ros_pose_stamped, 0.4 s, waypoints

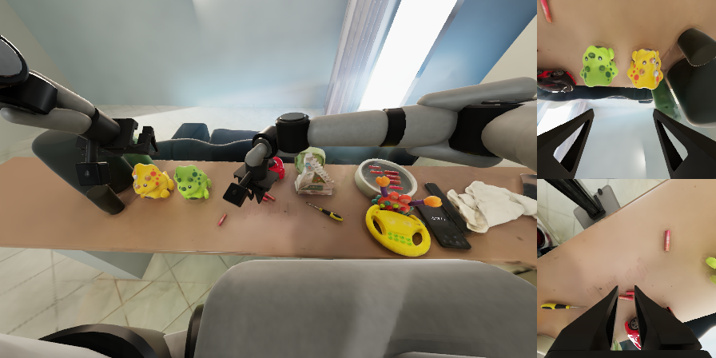R 362 95 97, -11 6 -99, 48 88 0, 24. L 408 387 228, 46 2 -89, -3 100 1, 90. Base. Camera 64 61 491, 69 -1 -73, 0 -100 0
right_pose: {position: {x: 0.3621, y: 0.0946, z: 0.0969}, orientation: {x: -0.245, y: -0.968, z: -0.015, w: 0.059}}
right_gripper: {position: 0.0236}
left_pose: {position: {x: 0.4077, y: 0.3868, z: 0.2278}, orientation: {x: -0.013, y: 0.972, z: 0.006, w: 0.235}}
left_gripper: {position: 0.0899}
base: {forward: 0.0000, left: 0.0000, turn_left: 0.000}

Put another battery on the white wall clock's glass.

right_pose: {position: {x: 0.3501, y: 0.2043, z: 0.0692}, orientation: {x: -0.161, y: -0.983, z: -0.017, w: 0.083}}
right_gripper: {position: 0.0252}
left_gripper: {position: 0.0900}
